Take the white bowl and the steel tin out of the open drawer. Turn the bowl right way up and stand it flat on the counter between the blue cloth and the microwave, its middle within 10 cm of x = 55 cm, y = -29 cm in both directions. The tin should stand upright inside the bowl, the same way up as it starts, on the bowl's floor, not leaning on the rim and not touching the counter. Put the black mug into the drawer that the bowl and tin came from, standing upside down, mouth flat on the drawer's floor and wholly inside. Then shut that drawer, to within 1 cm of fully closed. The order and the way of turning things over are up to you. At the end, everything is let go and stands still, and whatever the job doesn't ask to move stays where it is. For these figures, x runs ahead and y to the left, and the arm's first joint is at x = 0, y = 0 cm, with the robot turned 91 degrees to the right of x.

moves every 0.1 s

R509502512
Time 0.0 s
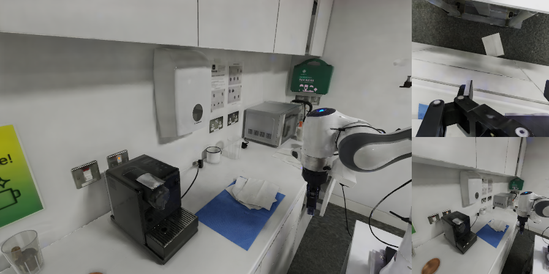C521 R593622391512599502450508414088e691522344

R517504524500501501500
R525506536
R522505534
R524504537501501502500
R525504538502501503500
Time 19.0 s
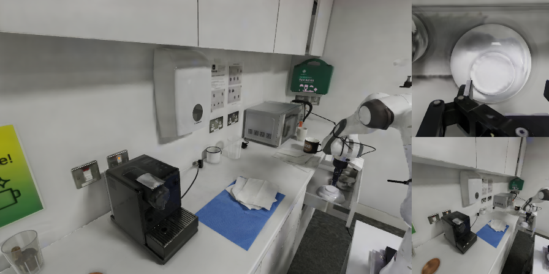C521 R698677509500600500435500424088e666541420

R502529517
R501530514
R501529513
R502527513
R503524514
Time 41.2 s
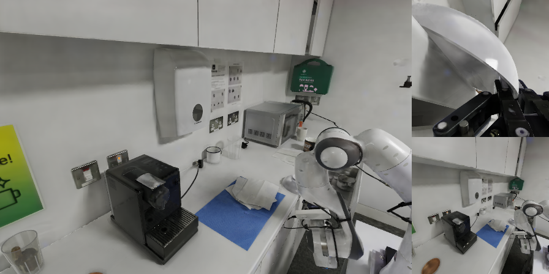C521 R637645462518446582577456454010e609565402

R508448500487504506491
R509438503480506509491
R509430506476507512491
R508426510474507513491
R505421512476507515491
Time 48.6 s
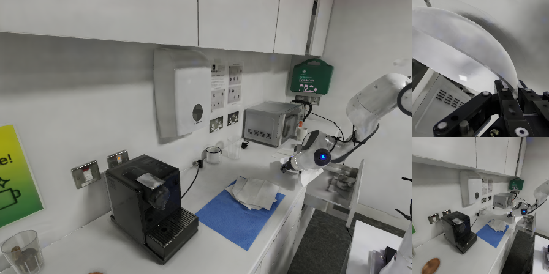C521 R611641500493558581418543462009e656522386

R497512506
R497509506
R496506507503501501521
R495505507503501501520
R495505506503500501519
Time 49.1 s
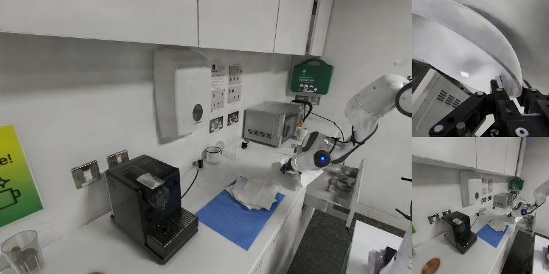C521 R611642501493557582418544463024e655522387

R495507503501500501510
R496508502
R498508502
R498505502
R499502502
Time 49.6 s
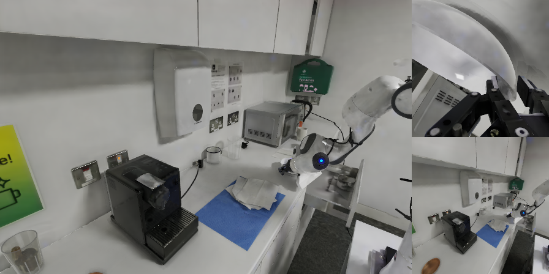C521 R610644501493556582418543463030e654523388

hold
hold
hold
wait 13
R501489493
R502478487
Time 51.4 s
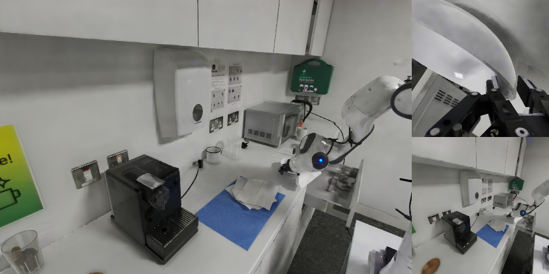C521 R609643501492556582418543463030e655523388

R504466482
R508457478
R520448477497501499506
R531443478495501497506
R544456485491501495500
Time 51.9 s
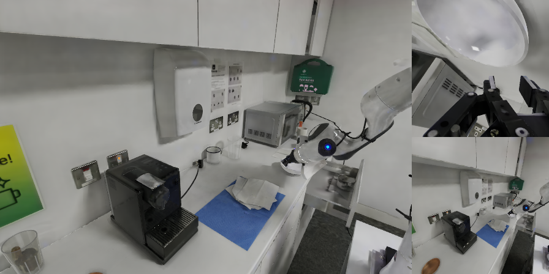C521 R612627497492559580418543461036e664519377

R553471492489501494500
R557487498487501493500
R543499499490501494500
R540505501489501494500
R540508502488501493500
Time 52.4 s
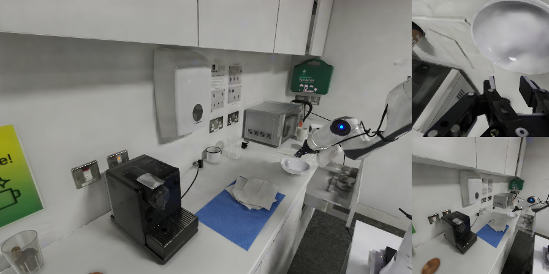C521 R629620497497569572421543456036e674517369

R546508504486501492500
R538507502489501494500
R540507502489500494500
R543509501487500494500
R548510502485500493500
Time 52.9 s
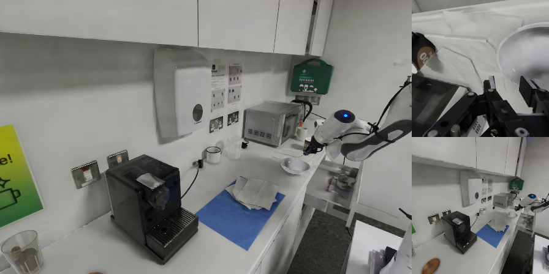C521 R643619501501578563423541451036e676517369

R537510499488501493500
R536512498487500493500
R537513500486500493500
R544514503484500493500
R534511503486500494500
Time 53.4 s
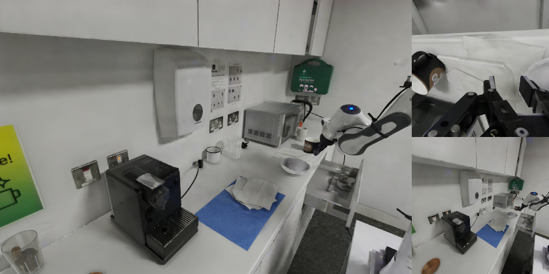C521 R658621503505585553426539445036e679518370

R534513506486500494500
R535516508485499495500
R541519511484499495500
R532517509487499495500
R532519511487499495500
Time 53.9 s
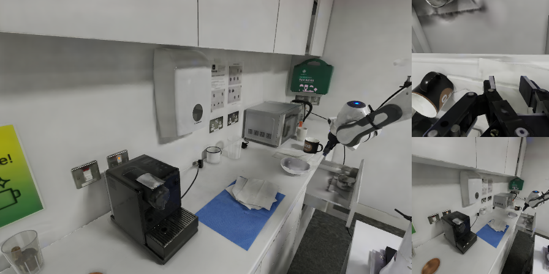C521 R672624506507590543428534440036e679518374

R532521511486499496500
R537523513484498496500
R529519512486499496500
R529520513487498497500
R528522514486498498500
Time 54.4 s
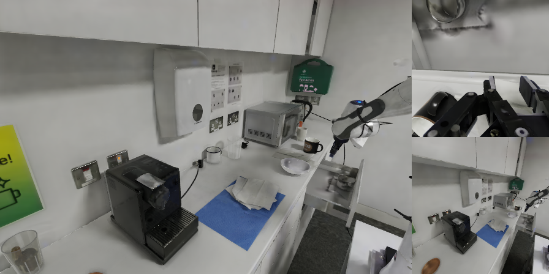C521 R685628510507594533429528435036e672520382

R534526515485497499500
R528522513487498498500
R530524514487498499500
R528527514486497500500
R532529516485497502500
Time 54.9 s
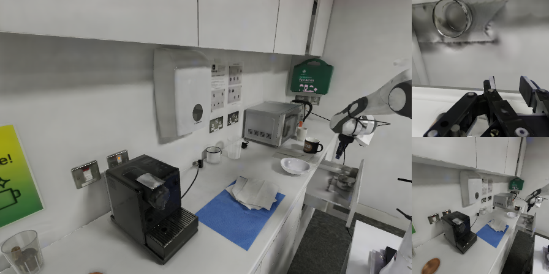C521 R698633514507597523432521430036e665524394

R524525514488497502500
R524528515488497503500
R523531515487497503500
R526534517486497504500
R519529514489498504500
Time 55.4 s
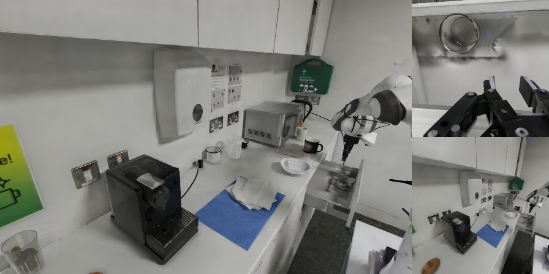C521 R711640518506599513433513427036e664531408

R519534515489498504500
R518538514490497505500
R521542515489497505500
R515537512491498505500
R513542511492499505500
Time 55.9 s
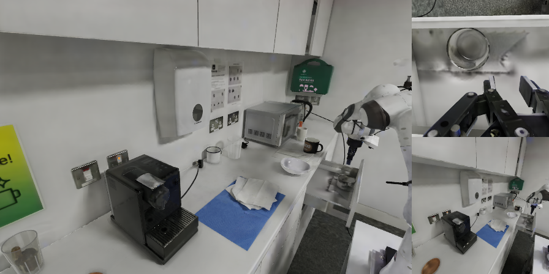C521 R722649522505600506435508424036e666540419

R509546510493499505500
R508549509494499505500
R504543507494499505500
R503541506495499505500
R500538506496499505500
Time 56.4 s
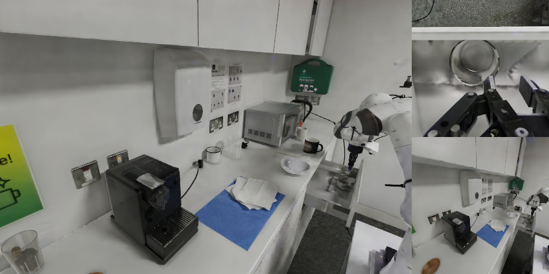C521 R728660524505600502436505423036e669548427

R498535505497500505500
R497533504497500505500
R496530504498500505500
R496527504498500505500
R496525505499500505500
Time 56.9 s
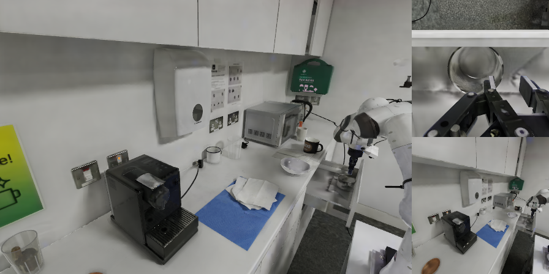C521 R730666524504600500436503423036e671552430

R496524505499500504500
R495524505499500504500
R495525504499500504500
R494522504499500504500
R493520504499500504500
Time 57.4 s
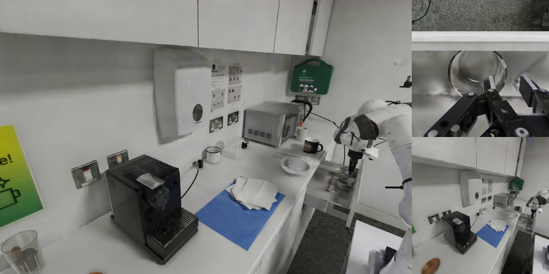C521 R731669524504600500436502423036e672554431

R493517504499500504500
R492516504499500504500
R492516503499500504500
R492516502499501504500
R494514501499501504500
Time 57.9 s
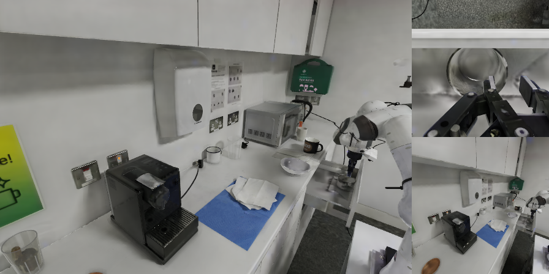C521 R730672525502600500436502423036e672556432

R496510501
R498504500
R498500500
R497497499
R497496498
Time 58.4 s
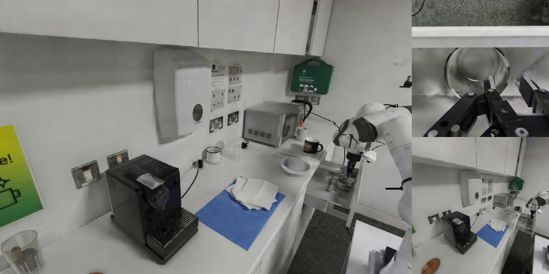C521 R729674526500600500436500424036e673558433

R498497498
R499498497
R500498497
R500498497
R500498498
R499498498
R499498498
R498510496
R497520495
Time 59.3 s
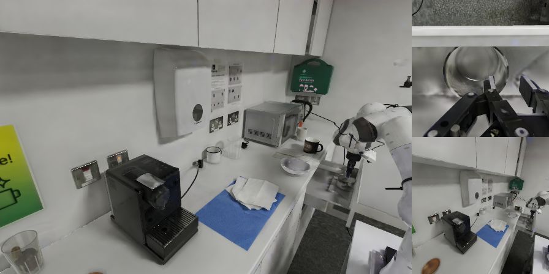C521 R729674525500600499436499424036e673558433

R496526494
R497530496
R500530499
R503528502502499498500
R504522503503499498500
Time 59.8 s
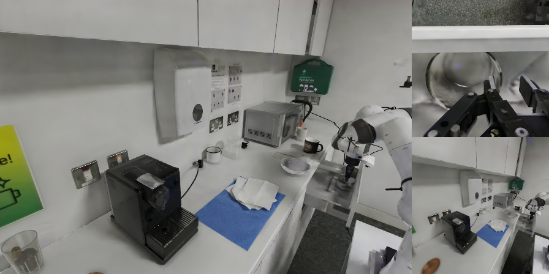C521 R727681523498600497435496424036e673560434

R505519504503499497500
R505517504503499497500
R504517504503499498500
R504518504503500498500
R504519504502500498500
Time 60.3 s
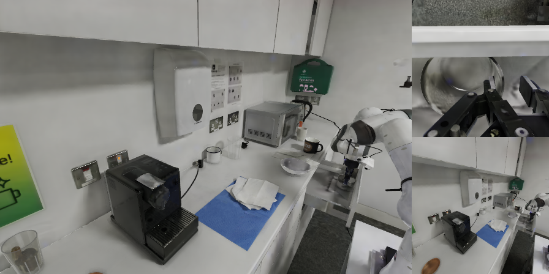C521 R727685523498600498435497424036e674561435

R505517504502500498500
R505514505502499498500
R505511506503499497500
R505509507503499497500
R504508507503499497500
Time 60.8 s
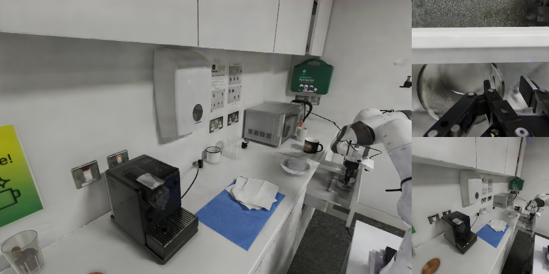C521 R727687522498600498435497424036e674562436

R504509506503499498500
R503508505
R503506503
R502503501
hold
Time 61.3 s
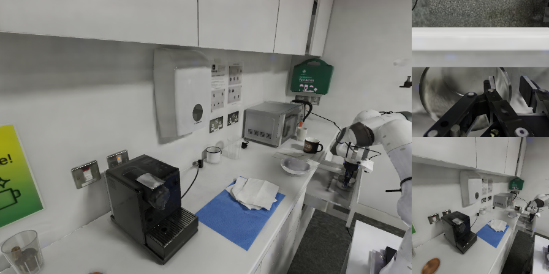C521 R728689523500600500436500423036e674564436

R500498501
R499498501
R499498501
R499498501
R499498501
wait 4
R499500499499501500465
R500500499499501500465
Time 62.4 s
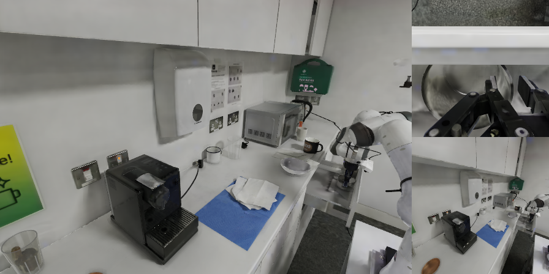C521 R728689524500600500436500423027e674564436

R500499499499501500468
R500499499499501500478
R500500499499501500488
R499500498499501500495
R499503496
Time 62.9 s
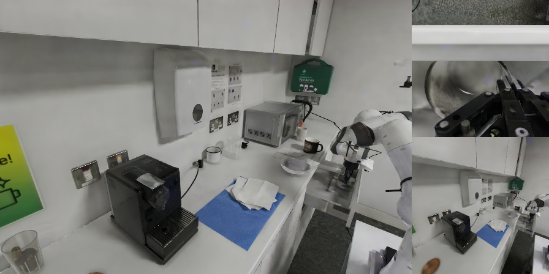C521 R729688525500600501436501423005e674564436

R498504495
R498504495
R498504495
R498504495
R498504495
R495490497
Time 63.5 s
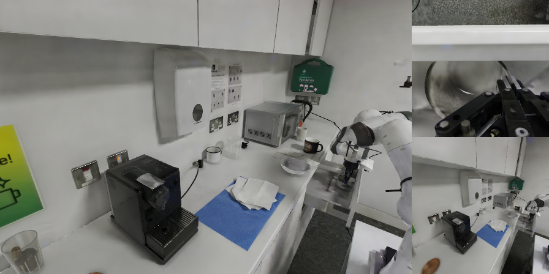C521 R728688525500600501435501424004e674563436

R492476500
R486455504
R481435509
R482417508
R488430505502499498497
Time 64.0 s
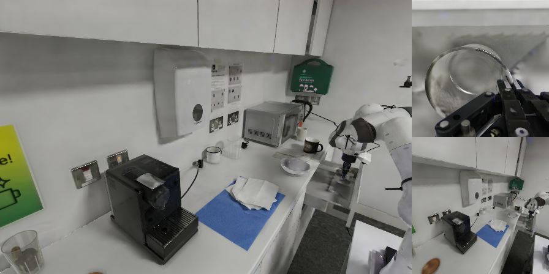C521 R723677526499600497435497424004e672559434

R490428498502499498497
R491428491
R490422486
R485415484
R482411482
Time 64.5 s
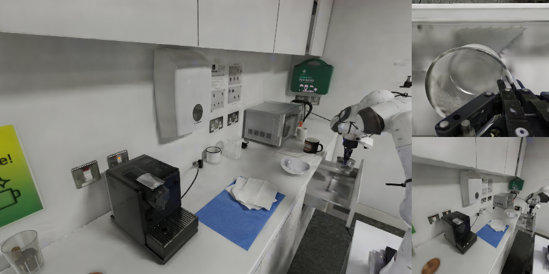C521 R718650525500600497436498424004e670545424

R472415479503500499497
R464422477504500499497
R457441476504499499497
R453457477504499499497
R454470477503499499497
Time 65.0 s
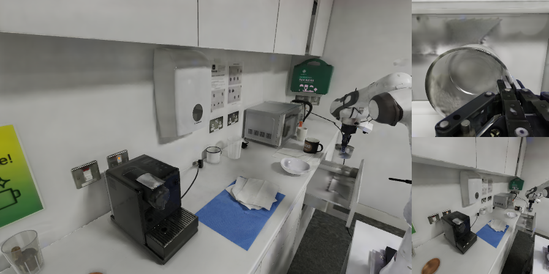C521 R706628520500600498435499424004e667533411

R467481482
R468486484503499499497
R467488484504500499497
R461488484505500499497
R467488489505499499497
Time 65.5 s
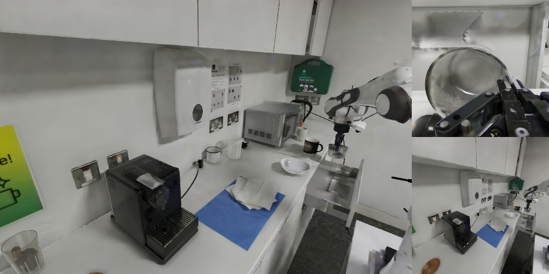C521 R690624513501600496435498424004e664528402

R464487490507499499497
R463488491507499499497
R458488490507499499497
R466489492507499499497
R464489492508498499497
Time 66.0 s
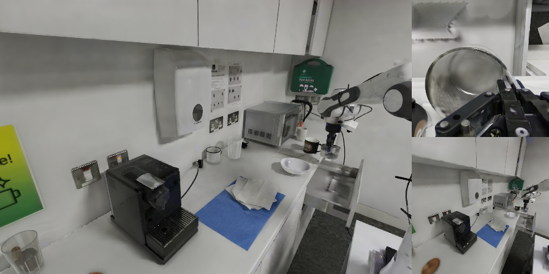C521 R676623509503600497435499424004e664524396

R463489492508499499497
R458488491508499500497
R465489493507499500497
R464489493507498500497
R462489492507498500497
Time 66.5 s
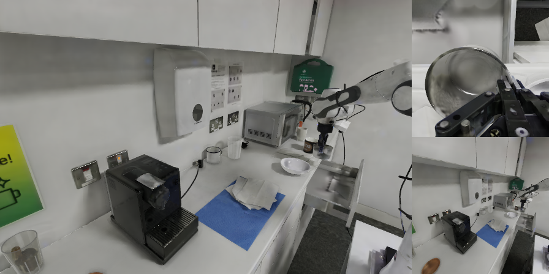C521 R663621505504600498435501424004e663522391

R458489491508498500497
R465490494508499500497
R463489494508499500497
R462489493507499500497
R457489492507498501497
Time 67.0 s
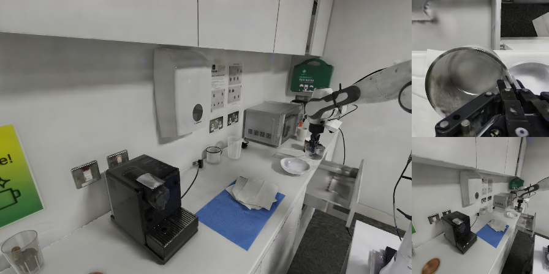C521 R648620501505600499435503424004e663521387

R465490494507498501497
R464492493507498501497
R463494493507499501497
R459496492507499501497
R465496494507499501497
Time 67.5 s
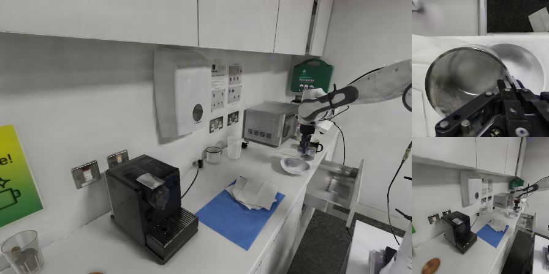C521 R634620497506600500435504424004e662521385

R469500495506498501497
R475502497506498501497
R479504499506498501497
R482504501506499501497
R484504502506499501497
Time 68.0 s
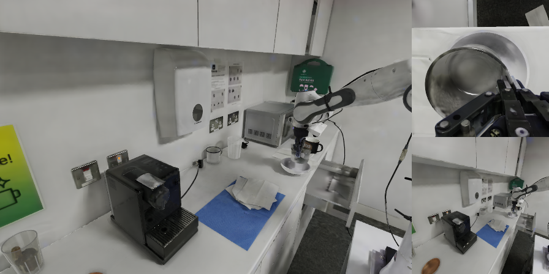C521 R626622493507600501435505424004e660521384

R486503504506499501497
R487502505506498501497
R488502506506498501497
R488502506506498501497
R487502506506498501497
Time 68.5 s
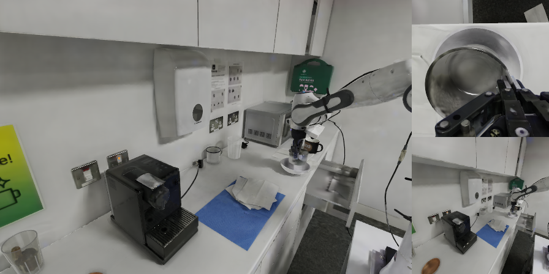C521 R623624492507600501435505424004e659521384

R489501507506499501497
R492500508506499501497
R494499509506498501497
R495498509506498502497
R496497509506498502497
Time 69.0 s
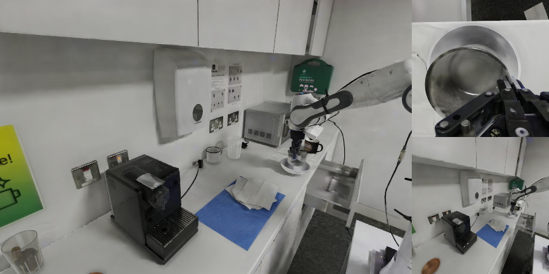C521 R621625492506600502435506424004e659521385

R496497508505498502497
R497497506504498501497
R498497503503499501497
R499497501
R501498500
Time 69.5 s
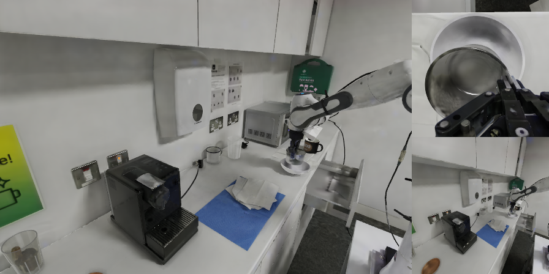C521 R620625494505600506436508424004e659521384

R502498498
R501498498
R501498498
hold
hold
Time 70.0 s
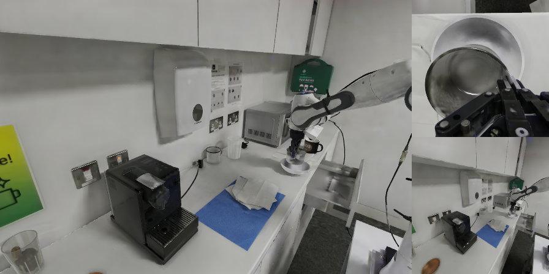C521 R620624493505600506436508424004e659521384

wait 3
R500508500
R501516500
R501523500
R501526501
R500523503
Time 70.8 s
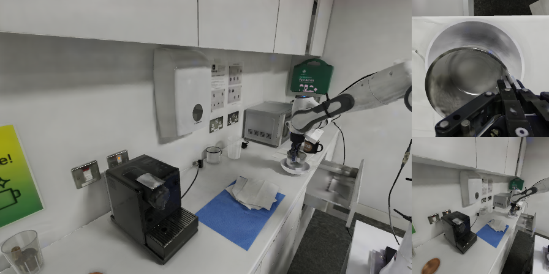C521 R621629492505600506436508424004e659521384

R500520504
R499517505
R499515505
R499514505
R499512505
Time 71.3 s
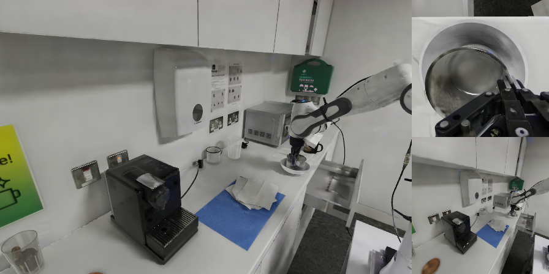C521 R621634492506600506436509424004e658521385

R498512505
R498513505
R498512505
R498510505
R498507505
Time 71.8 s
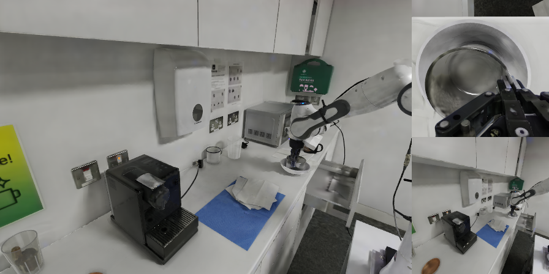C521 R621636492506600507436509423004e657522386

R498505505499500501523
R498505505499500501523
R498504505499500501520
R498504504499500501511
R499502504
